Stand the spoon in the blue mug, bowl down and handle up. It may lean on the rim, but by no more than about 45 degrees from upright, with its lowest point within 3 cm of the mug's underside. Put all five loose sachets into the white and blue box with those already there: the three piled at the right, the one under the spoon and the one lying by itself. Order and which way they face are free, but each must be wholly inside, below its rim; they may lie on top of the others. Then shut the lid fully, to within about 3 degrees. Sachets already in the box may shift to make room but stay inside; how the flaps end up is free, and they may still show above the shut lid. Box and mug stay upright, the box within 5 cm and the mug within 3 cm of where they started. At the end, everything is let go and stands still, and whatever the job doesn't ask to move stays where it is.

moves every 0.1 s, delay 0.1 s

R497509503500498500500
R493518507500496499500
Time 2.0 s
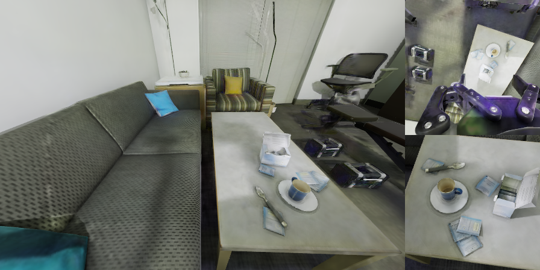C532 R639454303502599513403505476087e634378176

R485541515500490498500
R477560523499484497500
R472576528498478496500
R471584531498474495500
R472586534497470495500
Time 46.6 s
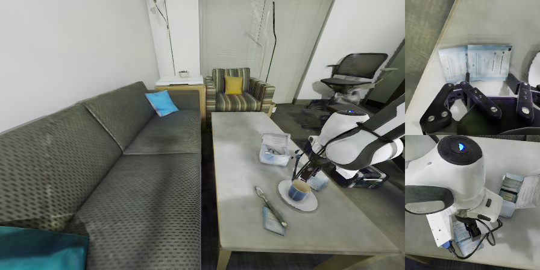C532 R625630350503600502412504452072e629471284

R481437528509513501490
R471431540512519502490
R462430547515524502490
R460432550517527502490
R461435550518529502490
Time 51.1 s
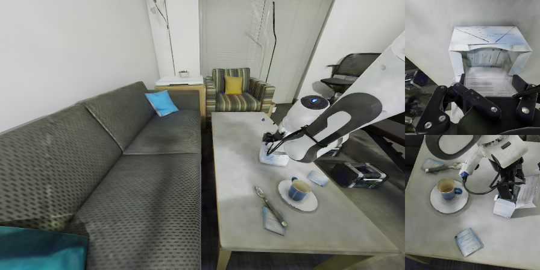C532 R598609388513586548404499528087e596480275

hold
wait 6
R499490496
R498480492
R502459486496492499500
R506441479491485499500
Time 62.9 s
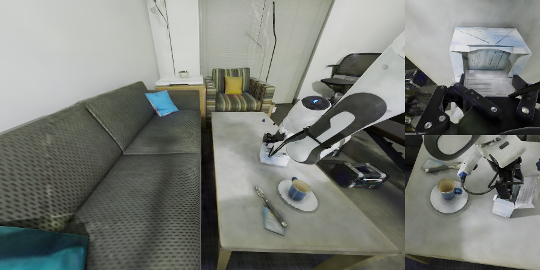C532 R598609387513586548404500527087e596479276

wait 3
R498492496
R497484492
R489480471498497500460
R481476450496495500460
R473482427493491500460
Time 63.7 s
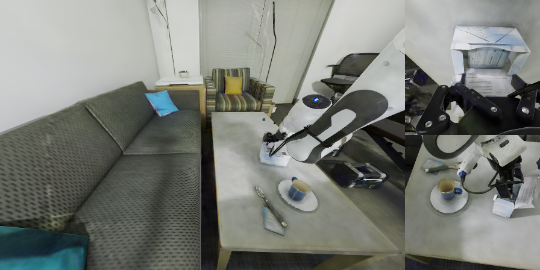C532 R596607385512587548403500525075e594475276

R468487411490488500464
R467491401488485499474
R469492399487483499484
R471491399486482499494
R472489401486481500500
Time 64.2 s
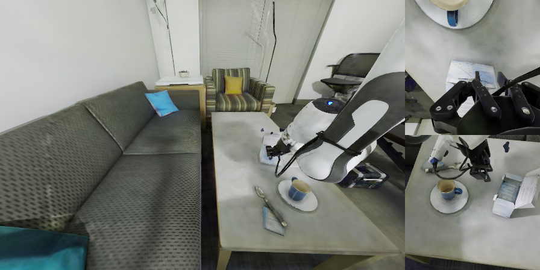C532 R583609357505592538400502507039e587461275

R472488402486481500500
R472488404486480500500
R472489405486481500500
R472491406487481500500
R479503423489484500500
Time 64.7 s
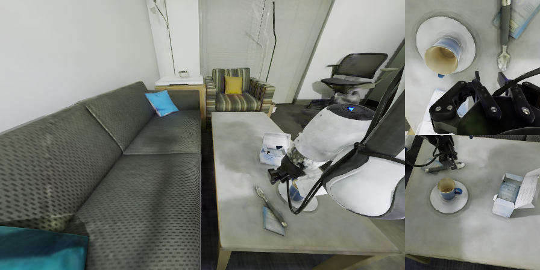C532 R571611326498598521401501483039e584452274

R485515438491486500500
R493518460495490500500
R499519477497493500500
R502513487498496500500
R500507494
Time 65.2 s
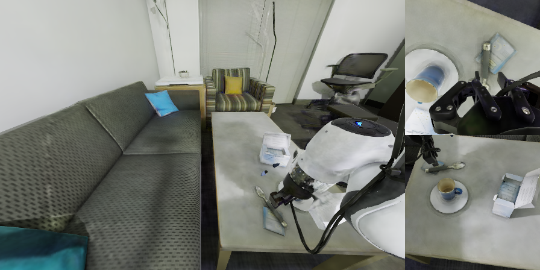C532 R568617311497599513404500472039e583453273

R499503496
R498500496
R498499495
R499500494
R500500494
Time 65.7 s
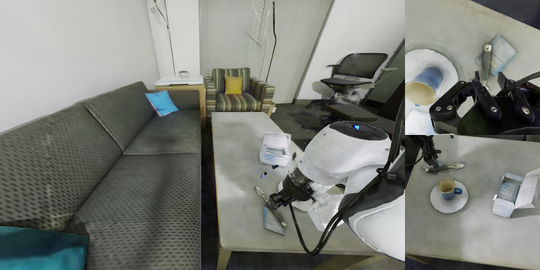C532 R567618311496599513404500471039e583454273

R501499495
R501499496
R501498497
R501498498
R501498498
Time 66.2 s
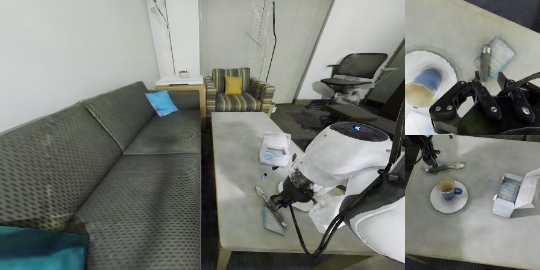C532 R567618310496599512404500471039e584454273

R500498499
R500497500
R499497501
R499497501
R500498501
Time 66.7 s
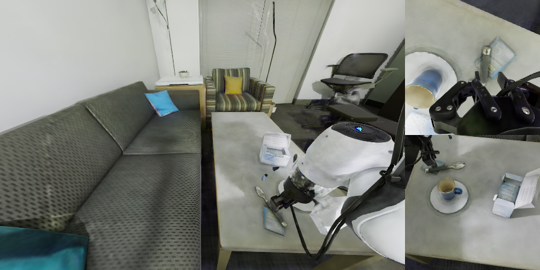C532 R567618310496599512404499471039e584454273

R500498500
R500498500
hold
hold
hold
hold
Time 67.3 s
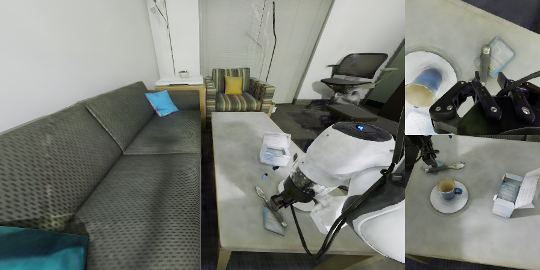C532 R567618310495599513404499471039e584454273

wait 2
R501509500
R501518499501499500500
R501527499501498500500
R500535500
R498536502
R497534505
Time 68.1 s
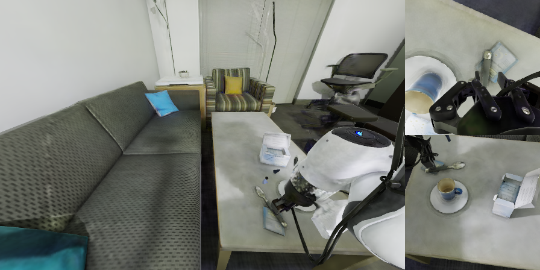C532 R568622308496599512405500470039e584457273

R496526506
R496519507
R496514507
R496511507
R497510506
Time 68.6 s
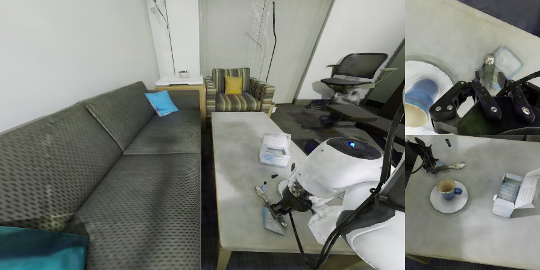C532 R568627309496599512405500469039e584463273

R498509504
R499507503501499500461
R500504502500500500461
R500501501500500500463
R501498501500500500473
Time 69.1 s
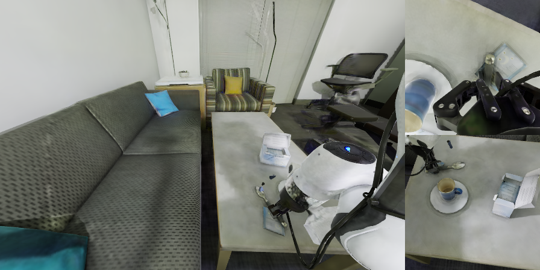C532 R567629310495599513405500469017e584465273

R500499499500500500483
R500499498499500500486
R500498498499500500486
R500498498499500500486
R500489498
R500480498
R508462500494497496490
R515445500489493492490
R533431503479488485490
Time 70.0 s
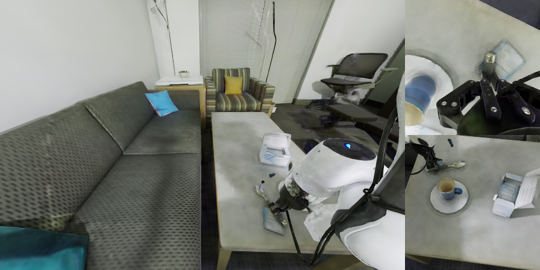C532 R568625311497599511406501466014e586459274

R547420506472485480490
R555417507467482477490
R557418506466481476490
R554425503465480476490
R549434503466480476490
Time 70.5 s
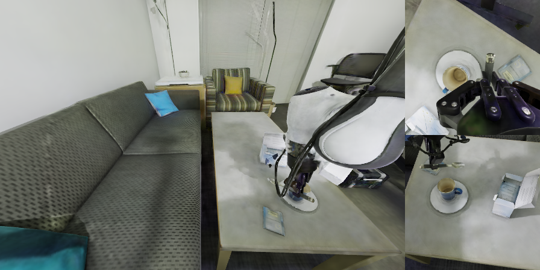C532 R587600316526594476417509444014e596440278

R546439504467480476490
R546442508467480476490
R543451511471481478490
R540461513475483480490
R528484511482487484490
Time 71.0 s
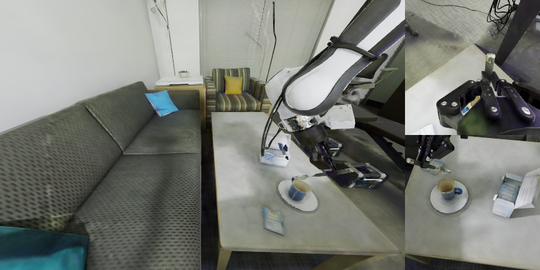C532 R605578317556568453435501424014e597440278

R517502508488491487490
R507508506493494491490
R503506505496496493490
R502500505498498495490
R501494506500498496490
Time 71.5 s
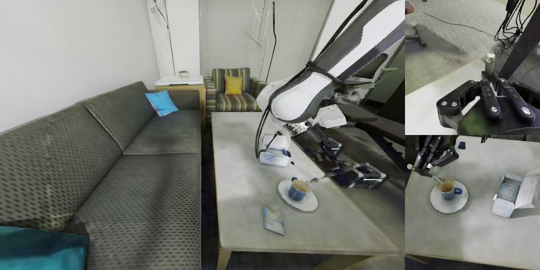C532 R608580318565558451441498420014e595449279

R501491506500499496490
R501491505500499496490
R501493504500499497490
R500497502
hold
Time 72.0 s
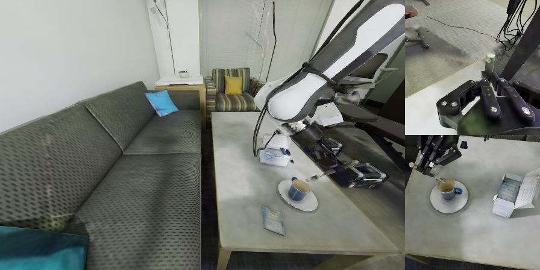C532 R608578320567556451441500419014e594450279

R501501499
R502502499
hold
hold
hold
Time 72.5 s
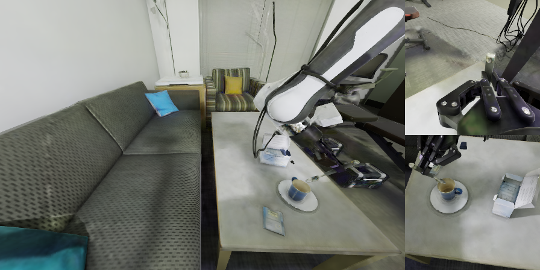C532 R609578319568555451442500419014e593452278

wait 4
R497510501
R496520502
R493535503
R491547504
R491548504
R490544503
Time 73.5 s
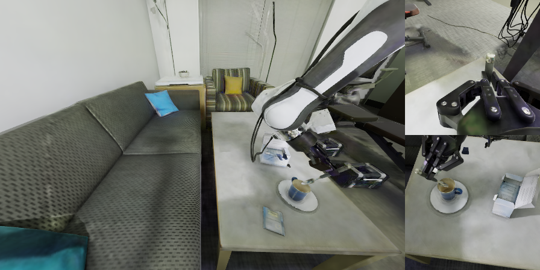C532 R608588321568556452442501419014e593460278

R490535503
R490527503
R491517503
R492509502
R493504501499502502521
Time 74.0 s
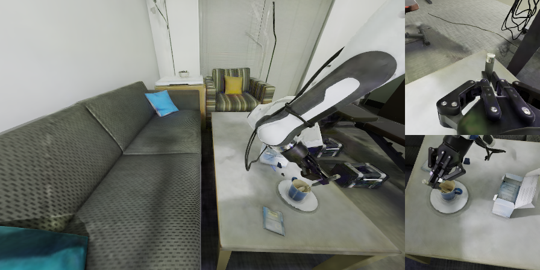C532 R607597322569555453443501418014e594474276

R493502499499502502521
R494501498499502501521
R494501497499502501513
R496502497
R497502498
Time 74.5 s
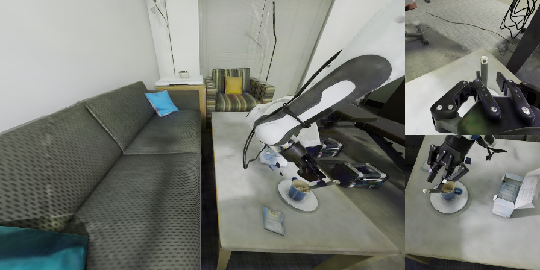C532 R606597322567556451441500419035e594476276

hold
hold
hold
hold
hold
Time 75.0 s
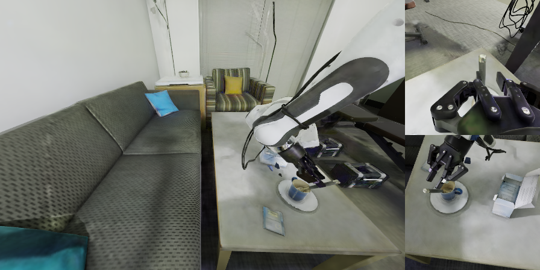C532 R605598321567556451441500419035e594477275

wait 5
R494494505
R487488510
R467492508503499506540
R449499503506497511540
R437515489512494522540
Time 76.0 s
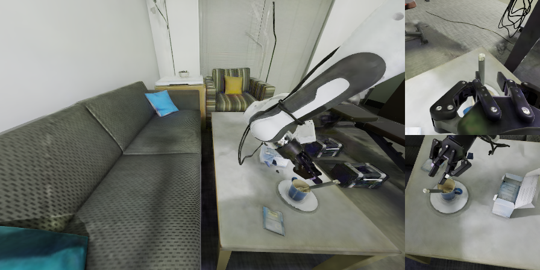C532 R599596324565559453442499419047e592474275

R432525477517492530540
R435528466520492536531e500403510
R438525456521492540522e508405510
R441521446521492542513e511418508
R446520430518491541500
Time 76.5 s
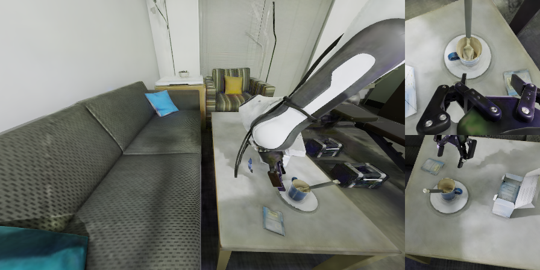C532 R572609328538590480453500412087e589461276

R456523424515491537500
R458523433513493533500
R469515453509496524500
R480510474506498516500
R487503487504499510500
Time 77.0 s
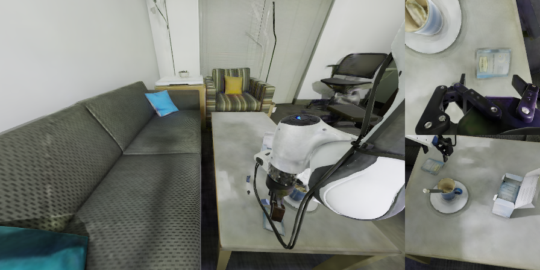C532 R560621309505600497462499407087e590455277

R489498492503500506500
R489495492502500504500
R490494492501500504500
R490494491501500503500
R490495491501500503500
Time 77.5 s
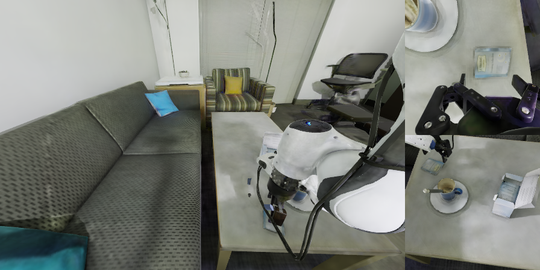C532 R560622309502600499463500407087e590457277

R493495491
R496496492
R499496496
R500495499
R501495501
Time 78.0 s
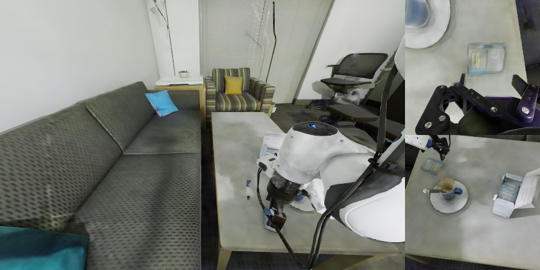C532 R557622307500600500463499407087e589456276

R501496502
R501498501
hold
R502501499
R501502499
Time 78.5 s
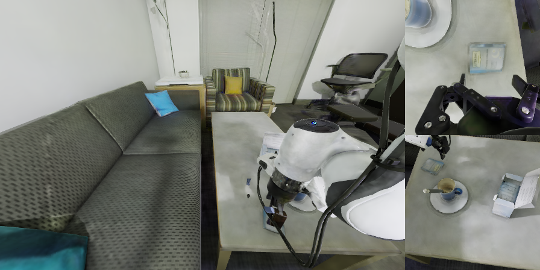C532 R557620307500600500463500407087e589455276

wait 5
R500511500
R500520499500499500500
R500529499500498500500
R499537500
R498536503
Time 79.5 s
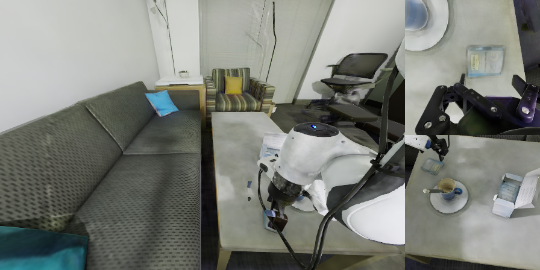C532 R558624306500600499463499407087e589458276

R497533504
R496524506
R496517507
R496511507
R496508506
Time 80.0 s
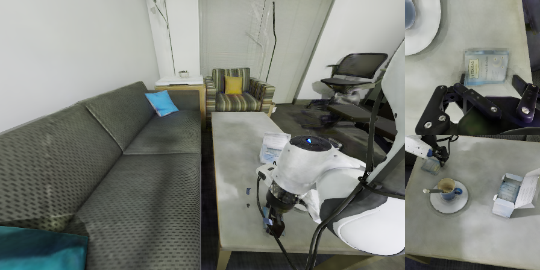C532 R558631305500600499463499407087e589465276

R497507505
R498507504
R498507502
R499506501
R499503500499498500474
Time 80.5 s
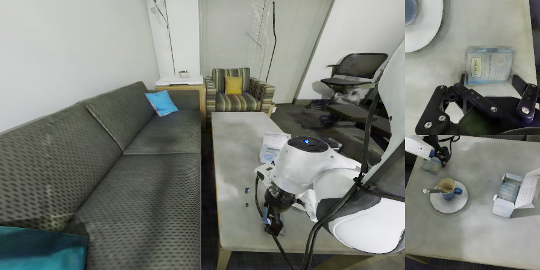C532 R558632307500600500464500407087e589466276

R499500500499499500474
R498498500499500500476
R500500500500500500487
R500500500500500500490
R500500500500500500490
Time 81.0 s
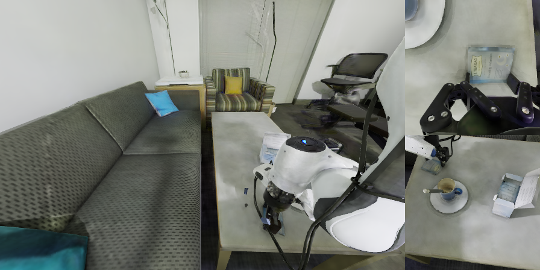C532 R557632307500600500466500406072e589465276

R500500500500500500490
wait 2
R500492499
R500483499
R500464499501504501490
R500445499503508501490
R508429510506518503490
R517419521508527504490
R530431539510534505490
R539446552510537506490
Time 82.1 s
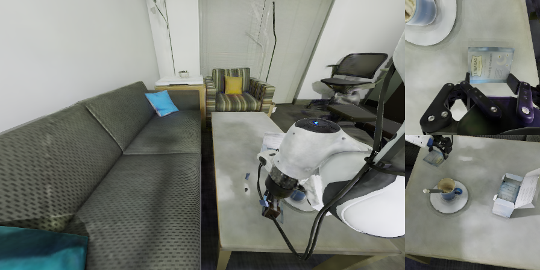C532 R558615316497600508449505414072e588455276

R544461561511540507490
R545472565512541508490
R543478568513543509490
R540481571514543509490
R537483575515543510490
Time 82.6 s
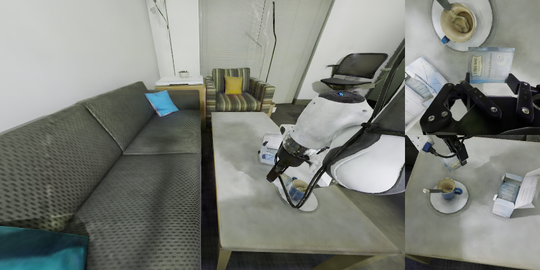C532 R574605341498597524415511449072e591449277

R536486578516543510490
R537488579516541510490
R538490580516540509490
R538490580514537508490
R537491580513535507490
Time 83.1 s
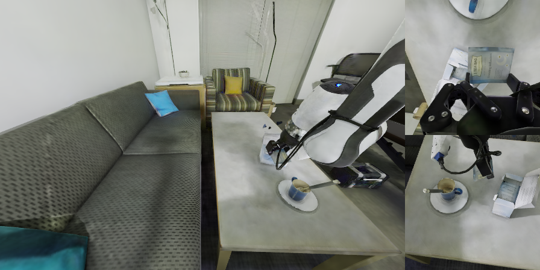C532 R589599369505591540400507497072e593456278

R531497572511529506490
R527502564510525505490
R517512544508518504490
R510518528506513504490
R504516515505509503490
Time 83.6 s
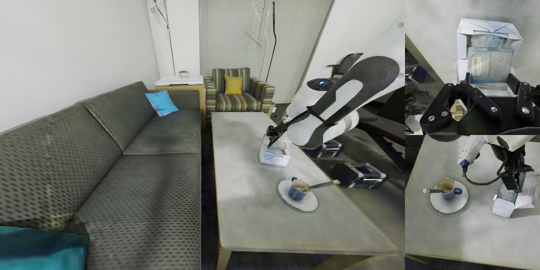C532 R598599389513588546403502523072e595467278

R503511509504506502490
R504503508503505502490
R505498508502505501490
R507495508502505501490
R508495507502505501490
